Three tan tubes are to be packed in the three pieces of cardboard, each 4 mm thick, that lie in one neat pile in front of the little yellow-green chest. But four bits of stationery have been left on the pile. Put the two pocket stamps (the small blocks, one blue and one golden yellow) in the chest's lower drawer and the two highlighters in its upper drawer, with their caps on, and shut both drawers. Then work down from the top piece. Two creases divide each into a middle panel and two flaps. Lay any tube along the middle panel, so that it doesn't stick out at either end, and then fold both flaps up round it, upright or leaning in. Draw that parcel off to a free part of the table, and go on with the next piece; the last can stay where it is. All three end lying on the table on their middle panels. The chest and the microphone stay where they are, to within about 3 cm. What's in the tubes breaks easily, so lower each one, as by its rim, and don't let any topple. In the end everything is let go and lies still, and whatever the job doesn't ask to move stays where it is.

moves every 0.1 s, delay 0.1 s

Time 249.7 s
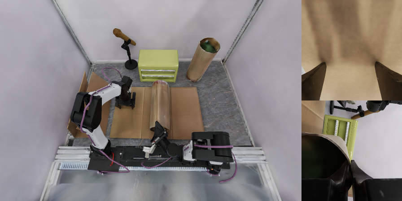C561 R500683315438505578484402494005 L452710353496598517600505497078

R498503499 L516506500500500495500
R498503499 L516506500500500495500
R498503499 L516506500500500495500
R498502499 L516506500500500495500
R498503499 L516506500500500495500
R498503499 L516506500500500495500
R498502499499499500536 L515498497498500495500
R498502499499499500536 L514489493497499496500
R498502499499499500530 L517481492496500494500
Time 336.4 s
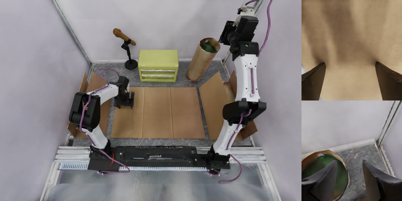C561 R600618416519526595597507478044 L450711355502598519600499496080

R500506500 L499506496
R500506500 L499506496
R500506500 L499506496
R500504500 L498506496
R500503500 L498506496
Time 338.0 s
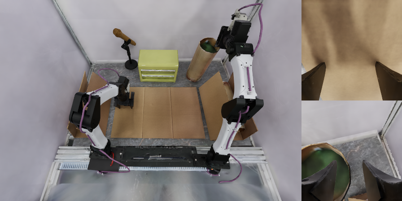C561 R599631419518538591597507478044 L450711355502598519600499496080

R497510500495499502500 L499506496
R497504499497499502500 L499506496
R497501499498499502500 L499506496
R497501499498499501500 L499506496
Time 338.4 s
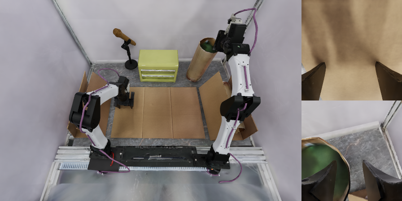C561 R599636419517543589597506478044 L450711355502598519600499496080

R497503500497499501500 L499506496
R497502500498498501500 L499506496
R497502499497498501500 L498506496
R496502498497498502500 L498506496
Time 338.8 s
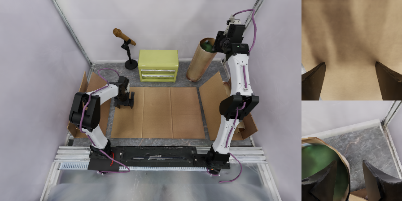C561 R599639420517545587597506478044 L450711355502598519600499496080

R497502499498498502500 L499506496
R497502498498499501460 L499506496
R497502497498499501460 L499506496
R498503497497499501467 L498506496
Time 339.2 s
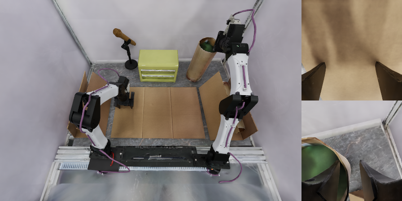C561 R598639421516545588597508478033 L450711355502598519600499496080

R498503497497499500468 L499505496
R498503497497499500469 L499506496
R498503496497499500469 L499506496
R498503496 L498506496
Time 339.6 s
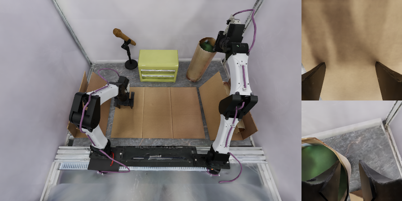C561 R598639421516546587597508478031 L450711355502598519600499496080

R498503497 L498506496
R498502497 L499506496
R498502498 L499506496
R498502498 L499506496
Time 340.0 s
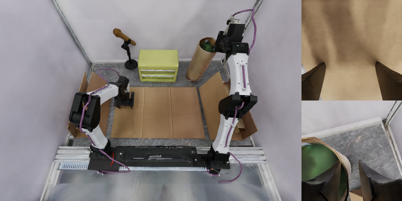C561 R598639421516547587597508478031 L450711355502598519600499496080

R498501498 L498506496
R499501498 L499506496
R499501499 L499506496
L499506496
L499506496
L498506496
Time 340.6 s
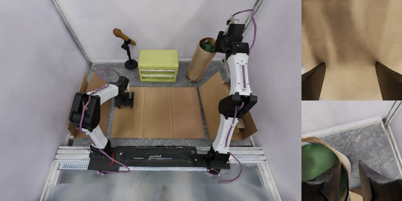C561 R598639420516547587597508478031 L450711355502598519600499496080

L499506496
L498506496
R500500499500499500514 L499506496
R500500499500499500514 L499506496
R500500499500499500514 L499506496
L499506496
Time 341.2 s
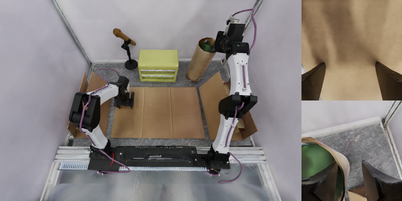C561 R599639420517547587597506478043 L450711355502598519600499496080

R498502500 L499505497
R499502500 L499506496
R498502500 L499506496
R499502500 L498506496
R499502500 L498506496
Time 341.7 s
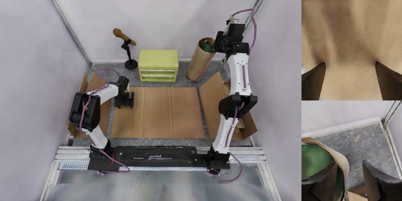C561 R599639420517547587597506478043 L450711355502598519600499496080

R499502500 L498506496
R499501500 L499506496
R498496499502500501500 L499506496
R498490498503500500500 L499506496
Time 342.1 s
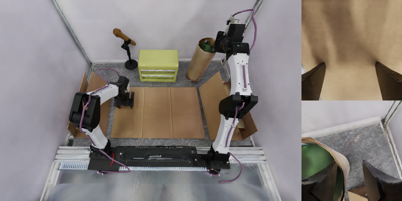C561 R599639420517547587597507478043 L450711355502598519600499496080

R499480496506500499500 L499506496
R499471495508500498500 L499506496
R500462494511501497500 L499505497
R501453494514501497500 L498506496
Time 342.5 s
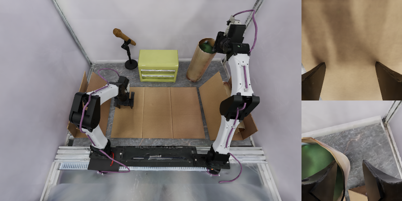C561 R598639418515547587597507479044 L450711355502598519600499496080

R502444495517502496500 L498506496
R504433496520503495500 L499506496
R506430497522503494500 L499506496
R506431498521504494500 L499506496
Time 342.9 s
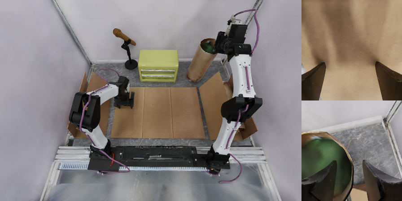C561 R597634416514544589598508480044 L450711355502598519600499496080

R507442499518504495500 L498506496
R507451502516504495500 L499506496
R507456502515504495500 L499506496
R507456502514504495500 L499506496
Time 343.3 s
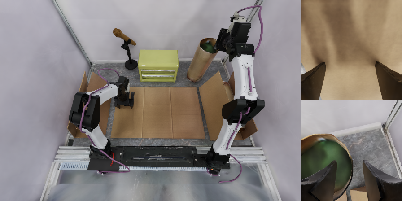C561 R597630415514540590598509481044 L450711355502598519600499496080

R507457502514504495500 L499506496
R506458501514503495500 L499506496
R506459501513503495500 L499506496
R507463500511503496500 L498506496
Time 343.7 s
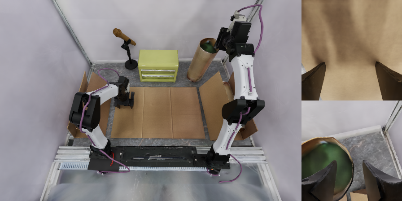C561 R597626416515535592598508481044 L450711355502598519600499496080

R506474500508503497500 L498506496
R504487501504502499500 L498506496
R502500501 L499506496
R501507501 L499506496
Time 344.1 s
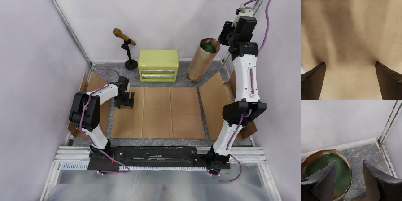C561 R598618416518527595598507479044 L450711355502598519600499496080

R500507501 L499506496
R500507501 L499506496
R500507501 L499506496
R500506501 L499506496
R500507501 L498506496
R500506501 L498506496
R500507502 L499506496
R500507502 L499506496
R500507502 L499506496
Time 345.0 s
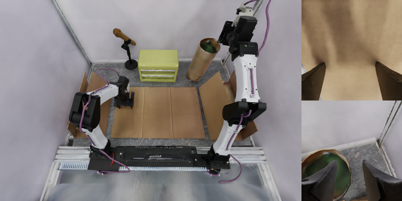C561 R598617415519527595597507479044 L450711355502598519600499496080

R500508503 L498506496
R500508503 L499506496
R500507502 L499506496
R500504501 L499506496
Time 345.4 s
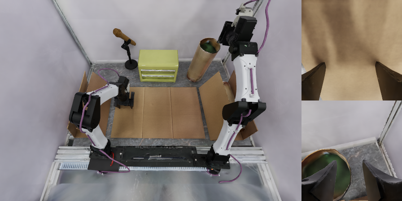C561 R598619416518529594597507479044 L450711355502598519600499496080

L498506496
R500498499 L498506496
R500498499 L499506496
R500503500500500500500 L499506496
R499508500498500500500 L499506496
R499516501496500501500 L498506496
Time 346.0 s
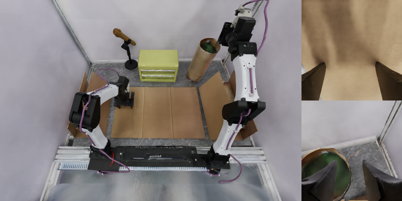C561 R598620416518529594597507479044 L450711355502598519600499496080

R499522502494500501500 L499506496
R499529503492500502500 L499506496
R499535505490499502500 L499506496
R499540507489499503500 L498505497
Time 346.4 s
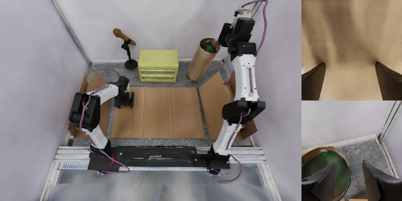C561 R598623416518532593597507478044 L450711355502598519600499496080

R499539507489499502500 L498506496
R499527504492499502500 L499506496
R499516502495499501500 L499506496
R499508502497499501500 L499506496
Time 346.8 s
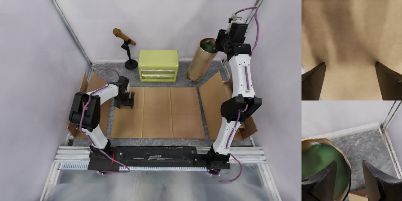C561 R598635418517543589597506478044 L450711355502598519600499496080

R498505502498500501500 L499506496
R499508503497500501500 L499505496
R499510502497500501500 L498506496
R500510502497500501500 L498506496
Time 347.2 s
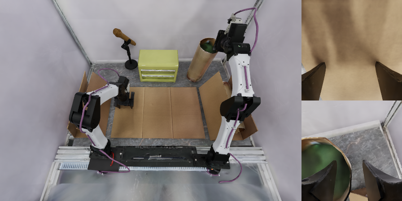C561 R598636419517544588597507478044 L450711355502598519600499496080

R500510502497500501500 L499506496
R500510502497500501500 L499506496
R499508502497499501460 L499506496
R499505501498499501460 L498506496
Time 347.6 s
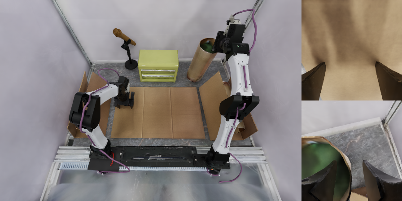C561 R598639420515546587597508479033 L450711355502598519600499496080

R500503500499500500468 L499506496
R500503499499500500469 L499506496
R501503499499500499469 L499506496
R501503499499500499470 L499506496
